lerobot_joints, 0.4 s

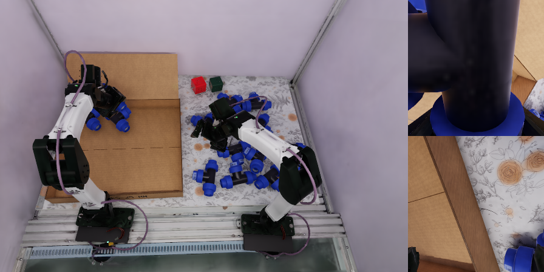R joints 36 94 72 -45 -18 54, 282 -40 143, 13 47 -87, -21 -85 -49, 92. L joints 6 92 78 -47 16 -47, 397 300 184, 48 -23 -85, 62 -59 52, 55. Camera -182 3 989, 50 -5 -87, 3 -100 7
{"right_j1.pos": 36.2, "right_j2.pos": 93.9, "right_j3.pos": 72.2, "right_j4.pos": -44.6, "right_j5.pos": -17.6, "right_j6.pos": 53.6, "right_grip.pos": 99, "left_j1.pos": 5.9, "left_j2.pos": 92.3, "left_j3.pos": 78.3, "left_j4.pos": -47.4, "left_j5.pos": 16.3, "left_j6.pos": -47.2, "left_grip.pos": 59}

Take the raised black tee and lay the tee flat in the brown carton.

{"right_j1.pos": 40.4, "right_j2.pos": 96.9, "right_j3.pos": 76.5, "right_j4.pos": -59.2, "right_j5.pos": -9.2, "right_j6.pos": 52.1, "right_grip.pos": 100, "left_j1.pos": 12.8, "left_j2.pos": 98.0, "left_j3.pos": 83.8, "left_j4.pos": -62.0, "left_j5.pos": 8.0, "left_j6.pos": -41.5, "left_grip.pos": 43}
